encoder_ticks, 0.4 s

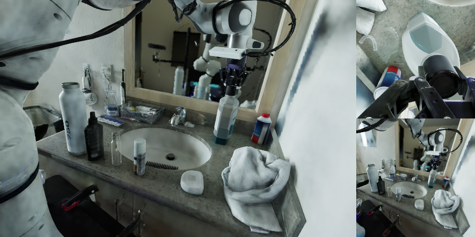R joints -9 29 -6 -75 2 110 3, 714 -174 240, 11 -4 -99, 31 95 0, 41. Camera -43 -355 389, 81 46 -38, 53 -85 10
1945,2373,1982,1197,2068,3299,2077,41

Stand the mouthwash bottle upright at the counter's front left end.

1963,2259,1978,1095,2057,3288,2088,1
